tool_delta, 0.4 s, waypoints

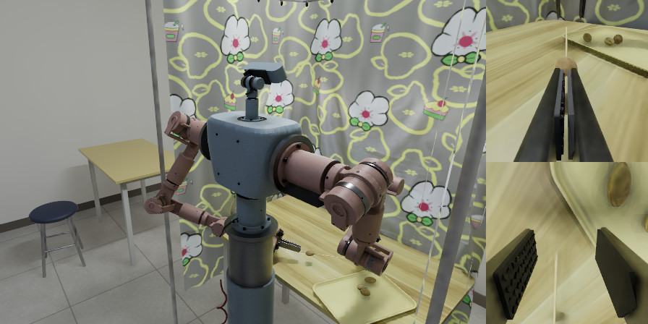R 457 751 1070, -2 100 2, -20 2 -98, 43. L 224 774 1150, 94 19 -28, -29 0 -96, 1. Camera 834, 0 33 95, 100 0 0

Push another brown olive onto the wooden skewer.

R549533503497503500501 L500500500500500500499
